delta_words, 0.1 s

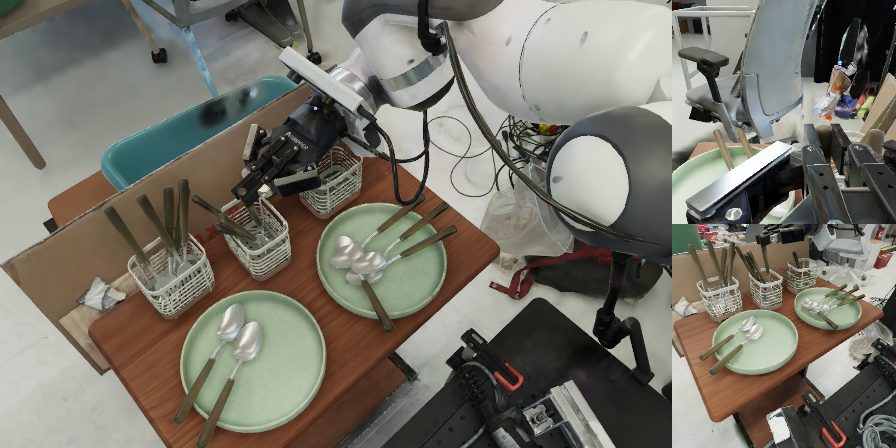R -122 615 453, -68 16 -71, -72 0 69, 15. Camera 822, 0 84 55, 100 0 0

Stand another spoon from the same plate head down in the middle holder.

R right 1 up 3 tipaway 0 open 15
